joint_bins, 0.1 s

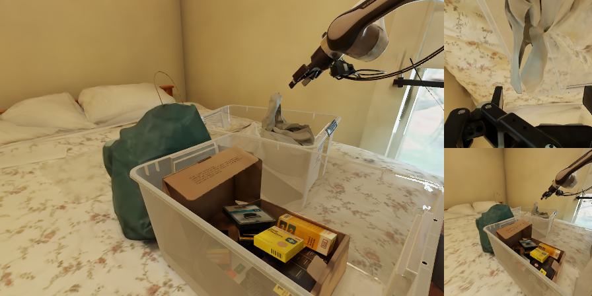R joints 3 6 -10 -121 24 166 -26, 702 -93 286, 64 0 -77, 1 100 1, 88. Camera 181 766 445, 68 -60 -41, -66 -75 0

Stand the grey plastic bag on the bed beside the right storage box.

127 135 129 134 132 128 124 255
